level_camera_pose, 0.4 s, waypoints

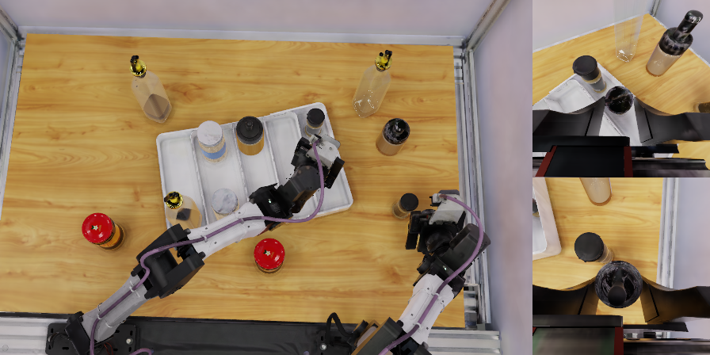R 361 1394 248, -2 65 76, 100 1 2, 66. L 135 1392 418, 49 34 80, 85 -1 -52, 57. Camera 1465, 0 97 25, 100 0 0
R590848312498565576600501502066 L534848354549534580585499448057

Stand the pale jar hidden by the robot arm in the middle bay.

R591842313498562578600500503052 L533847352548538579585501448057
